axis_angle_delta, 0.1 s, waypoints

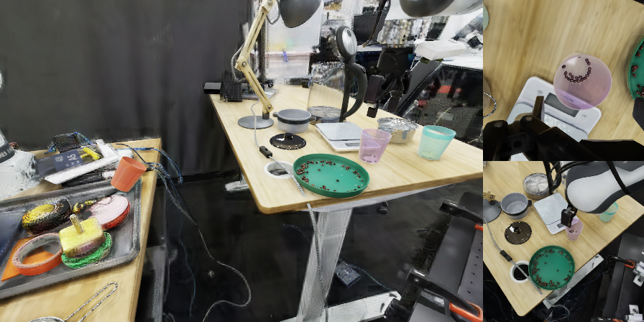R 409 -152 137, -1 0 -100, 19 98 -1, 89. Camera 215 527 341, 65 -58 -49, -67 -74 -1

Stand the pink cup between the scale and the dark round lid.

position: 0.4 0.0 0.0; rotation: 0.35 -0.93 -0.03 0.3
